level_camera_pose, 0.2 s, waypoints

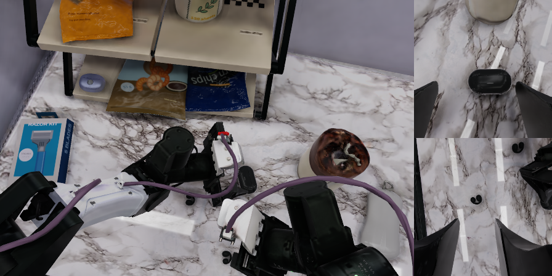R 71 627 56, -66 72 19, 30 3 95, 46. L 74 722 231, 93 32 18, 19 0 -98, 99. Camera 777, 0 92 39, 100 0 0
R518657264434572519530503595046 L519680308593532518519500402099

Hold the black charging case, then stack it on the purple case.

L518680307594529517518499402100
